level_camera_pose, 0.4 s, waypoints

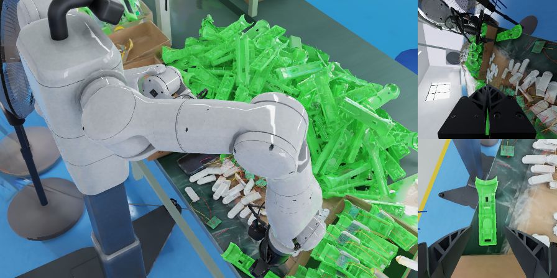R 141 1080 607, -20 97 16, 62 0 78, 59. L 59 950 891, 72 47 -52, -48 87 11, 0. Camera 1141, 0 71 70, 100 0 0
R535770402480597516562500578059 L515738473572547448452587511000

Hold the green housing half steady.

R535780402480597516562500578060
